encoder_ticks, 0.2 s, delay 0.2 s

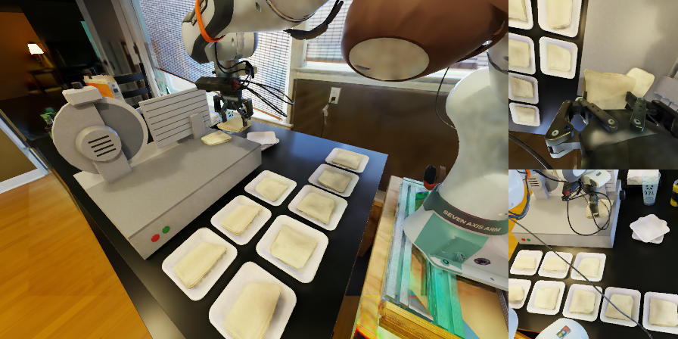R joints 59 55 -76 -97 56 105 51, 653 20 199, 0 0 -100, 99 17 0, 84. Camera 198 494 473, 50 -63 -59, -80 -60 -4
2714,2679,1182,943,2686,3247,2630,84

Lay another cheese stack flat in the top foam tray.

2651,2686,1220,969,2669,3252,2573,83
